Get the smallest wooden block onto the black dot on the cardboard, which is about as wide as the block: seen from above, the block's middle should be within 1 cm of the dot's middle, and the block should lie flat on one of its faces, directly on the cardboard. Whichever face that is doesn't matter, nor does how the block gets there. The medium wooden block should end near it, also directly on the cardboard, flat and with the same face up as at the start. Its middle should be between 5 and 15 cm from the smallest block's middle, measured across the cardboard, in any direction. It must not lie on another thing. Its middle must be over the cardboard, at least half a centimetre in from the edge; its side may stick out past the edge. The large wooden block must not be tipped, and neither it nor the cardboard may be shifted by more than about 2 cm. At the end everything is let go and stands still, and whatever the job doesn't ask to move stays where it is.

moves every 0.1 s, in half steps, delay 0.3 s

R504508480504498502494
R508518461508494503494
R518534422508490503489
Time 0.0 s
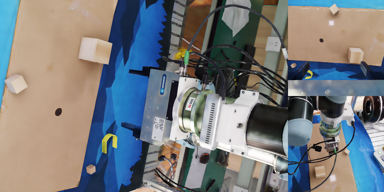C645 R623605194502600496471497404111

R523542398504490502491
R529552380501488501485
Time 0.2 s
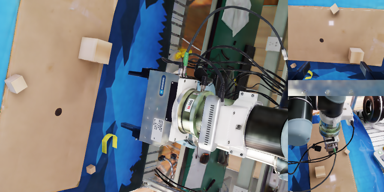C645 R623606193501600497472498404107

R527552378500488500489
R529554377500486500485
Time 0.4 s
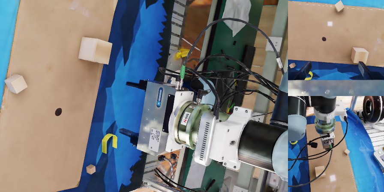C645 R625610185500600500475500403100

R527552375500486500489
R527554375501484501484
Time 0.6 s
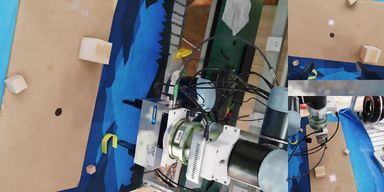C645 R627615174500600500478500402090

R527554375501484501489
R529554377500486500486
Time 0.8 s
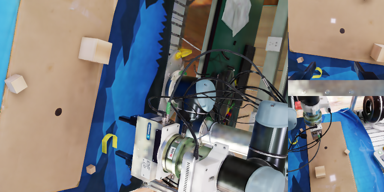C645 R630620162501600500483500402080

R529554377500486500490
R526558382500486500489
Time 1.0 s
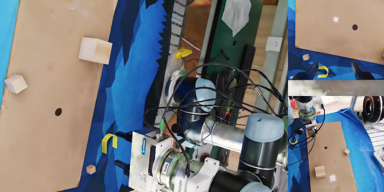C645 R633625151500600500488500401070

R524564389500486500493
R518564422500490500495
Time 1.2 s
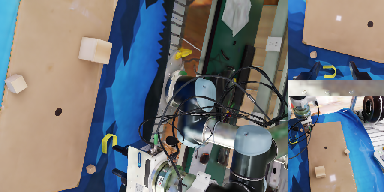C645 R635630139500600500492500400061

R514564444500492500500
R507550475
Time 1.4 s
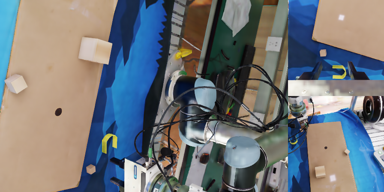C645 R638635128500600500497500400054

R503538489500496500500
R500518500
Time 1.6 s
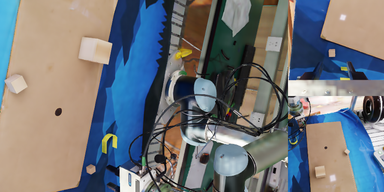C645 R639641121500600500500500400052

R500508500
hold
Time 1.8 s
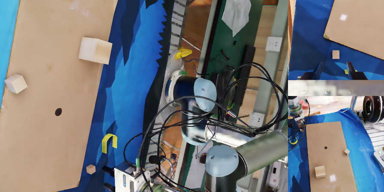C645 R640646119500600500502500400051

hold
R499518501
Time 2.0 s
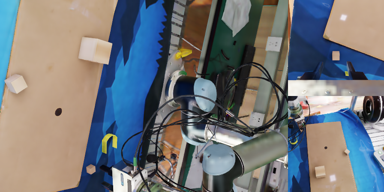C645 R640647119500600500502500400051

R497534500
R500548500
R500546500
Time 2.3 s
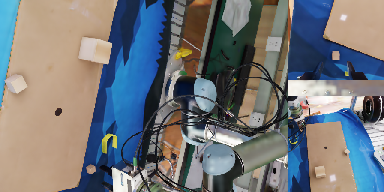C645 R640648119500600500502500400051

R500540500
R500532500
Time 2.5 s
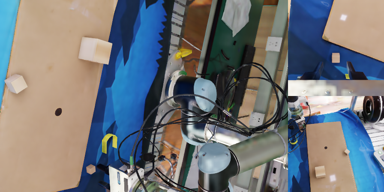C645 R640651119500600500502500400051

R500522500
R500516500
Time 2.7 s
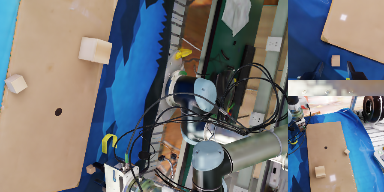C645 R640655119500600500502500400051

R500506500500500500460
R501500499500500500460
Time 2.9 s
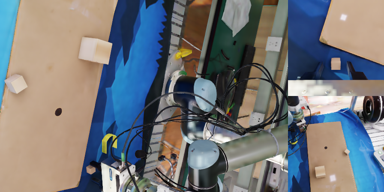C645 R640658119500600500502500400051

R500498500500500500465
R500498500500500500482
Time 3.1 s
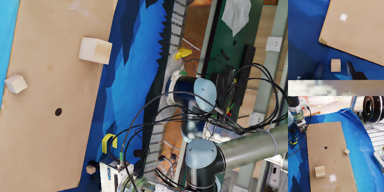C645 R640659119500600500502500400044

R500498500500500500482
R500498500500500500482
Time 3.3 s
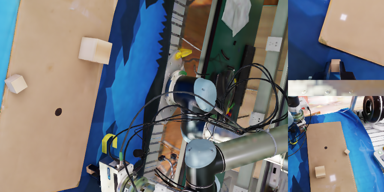C645 R640660119500600500502500400019

R500478500
R499456501
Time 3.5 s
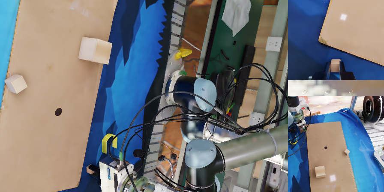C645 R640660119500600500502500400019

R486432529
R473424557
R459442594
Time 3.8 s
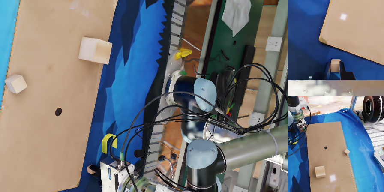C645 R640658119500600500502500400019

R452466611
R447490623
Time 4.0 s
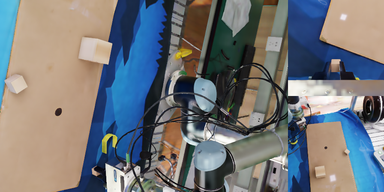C645 R639651122500600500502500400019

R446496622
R446502622
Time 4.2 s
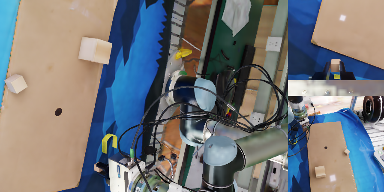C645 R635646131500600500502500400019

R446502622
R451508615
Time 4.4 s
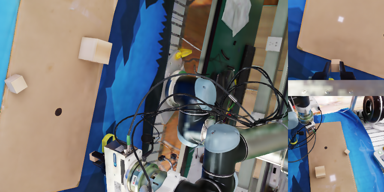C645 R630645142500600500502500400019

R455512608
R465524583
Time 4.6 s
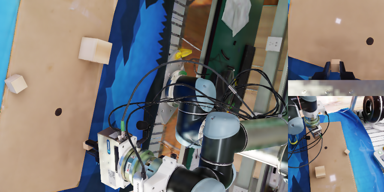C645 R625645153500600500502500400019

R471534564
R484536530
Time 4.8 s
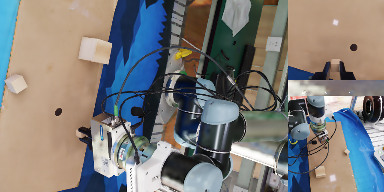C645 R620646164500600500502500400019

R494532514
R500518500
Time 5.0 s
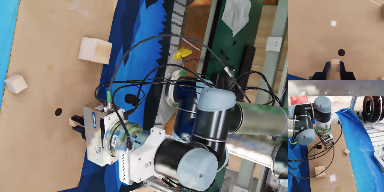C645 R617648172500600500502500400019

R501510499
hold
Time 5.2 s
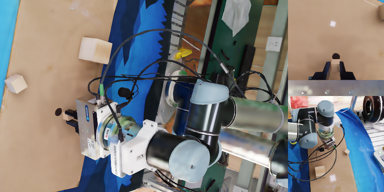C645 R616651175500600500502500400019

hold
hold
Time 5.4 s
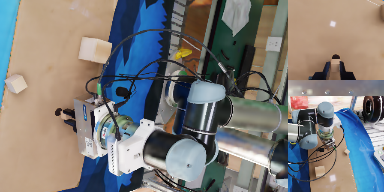C645 R616652174500600500502500400019

hold
R500510500
R500518503
R501524501
R501522501
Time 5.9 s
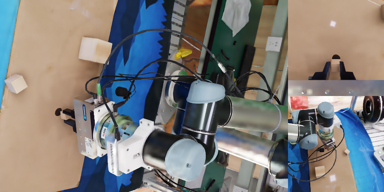C645 R616653174500600500502500400019

R500516500
R500510500
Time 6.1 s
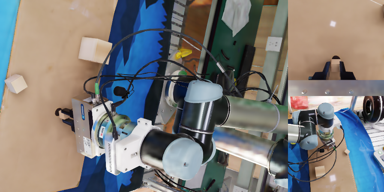C645 R616654175500600500502500400019

R500506500
hold
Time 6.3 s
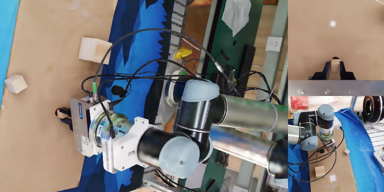C645 R616656175500600500502500400019

hold
hold
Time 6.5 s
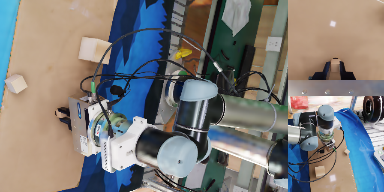C645 R616657175500600500502500400019

hold
R501498499500500500520
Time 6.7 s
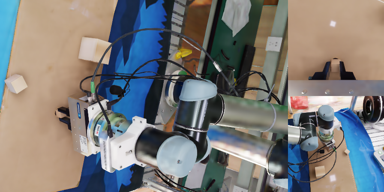C645 R616657175500600500502500400019

R500498500500500500520
R500494500500500500515
R500490500
R500466500
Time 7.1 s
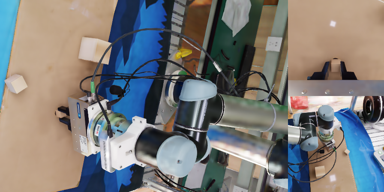C645 R616657175500600500502500400030

R499444501
R478412520501496501500
